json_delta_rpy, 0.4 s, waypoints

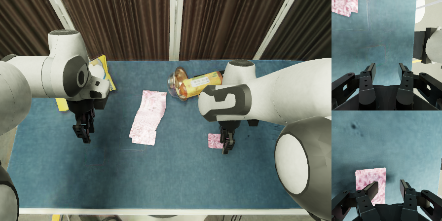R 368 -191 25, -50 -2 -87, -87 -4 50, 42. L 347 268 144, -50 -2 -87, -87 -4 50, 42. Camera 121 0 901, 39 3 -92, 6 -100 -1

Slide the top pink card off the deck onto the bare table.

{"right": {"position": {"x": 3.1, "y": -14.2, "z": 2.4}, "rotation": {"roll": 0.1, "pitch": 0.2, "yaw": 0.1}, "grip": 0.49}, "left": {"position": {"x": 23.4, "y": -50.8, "z": -22.9}, "rotation": {"roll": -0.1, "pitch": -0.1, "yaw": 0.4}, "grip": 0.50}}
